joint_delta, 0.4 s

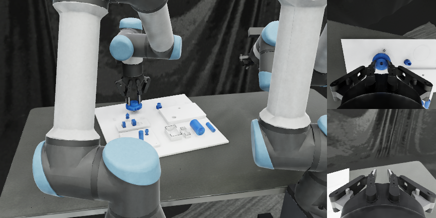R joints -199 -86 143 -197 -86 -4, 520 -266 190, 75 -18 -64, -22 -97 1, 34. L joints -200 -64 105 -131 -90 -29, 594 171 57, 0 0 -100, 14 -99 0, 31. Camera -603 313 661, 86 -19 -47, -21 -98 0

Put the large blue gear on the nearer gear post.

R500500500500500500499 L500505500498500500469
